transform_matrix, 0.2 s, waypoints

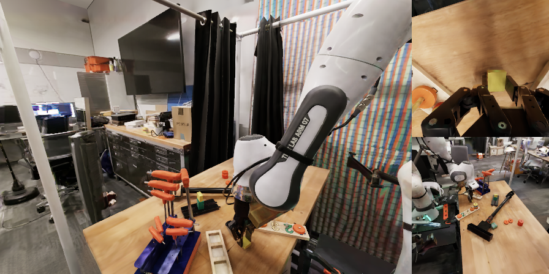R 367 64 21, -1 0 -100, 26 97 0, 27. Camera 140 457 474, 68 -69 -24, -71 -70 -2
matrix: -0.966 0.258 -0.005 0.367 0.258 0.966 0.004 0.064 0.006 0.003 -1.000 0.021; gripper: 0.027

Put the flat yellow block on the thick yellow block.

matrix: -0.955 0.296 -0.004 0.413 0.296 0.955 0.003 0.059 0.005 0.002 -1.000 0.072; gripper: 0.000
